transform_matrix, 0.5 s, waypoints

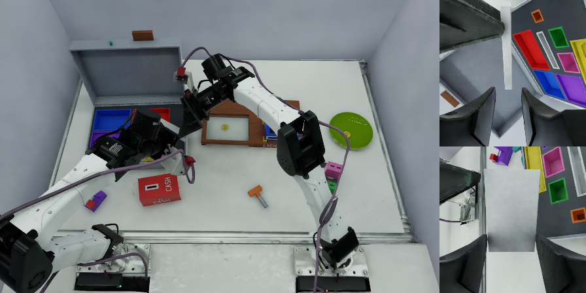R 343 119 176, -31 85 -42, 77 -3 -64, 59. L 310 185 218, 64 -26 -72, -57 48 -67, 31. Camera -166 6 976, 49 0 -87, 1 -100 0
right matrix: 0.554 0.771 -0.313 0.343 0.525 -0.033 0.850 0.119 0.645 -0.636 -0.423 0.176; gripper: 0.059
left matrix: -0.519 -0.569 0.638 0.310 -0.840 0.476 -0.260 0.185 -0.156 -0.671 -0.725 0.218; gripper: 0.031

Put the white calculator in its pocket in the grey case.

right matrix: 0.555 0.772 -0.308 0.344 0.527 -0.040 0.849 0.119 0.643 -0.634 -0.429 0.174; gripper: 0.047
left matrix: -0.516 -0.565 0.644 0.325 -0.842 0.474 -0.258 0.182 -0.160 -0.675 -0.720 0.205; gripper: 0.030
